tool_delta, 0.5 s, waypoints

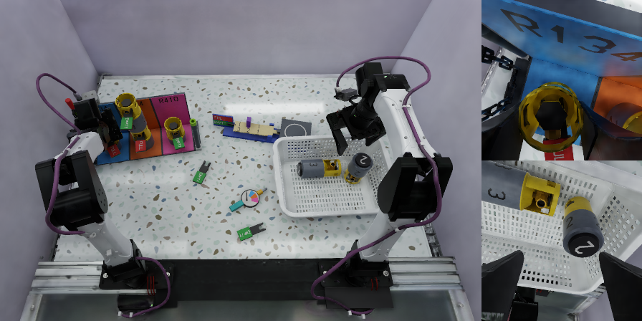R 328 800 497, -3 99 14, 94 -1 33, 84. L -439 888 587, -32 69 65, 90 1 43, 56. Camera 967, 0 87 49, 100 0 0

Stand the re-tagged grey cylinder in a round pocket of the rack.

R476526503501490481501 L500501500500500500486
